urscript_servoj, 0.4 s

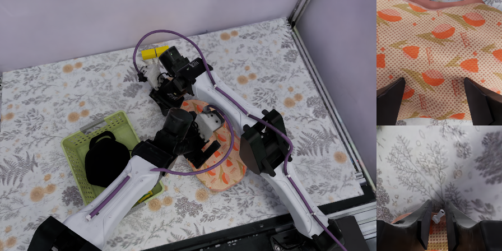R joints 25 155 142 -55 -29 -22, 487 -4 22, 10 58 -81, 81 -53 -27, 20. L joints -44 118 81 -9 22 14, 331 -89 68, 20 -71 -67, -93 -34 9, 76. Camera 149 -3 772, 33 -8 -94, -24 -97 0
servoj([0.4296, 2.7071, 2.4810, -0.9537, -0.4993, -0.3809]) # right
rq_move(196) # right
servoj([-0.7648, 2.0648, 1.4057, -0.1577, 0.3885, 0.2520]) # left
rq_move(34) # left

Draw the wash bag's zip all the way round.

servoj([0.4337, 2.6917, 2.4657, -0.9783, -0.5114, -0.3810]) # right
rq_move(197) # right
servoj([-0.7616, 2.0824, 1.4081, -0.2018, 0.3870, 0.2614]) # left
rq_move(33) # left
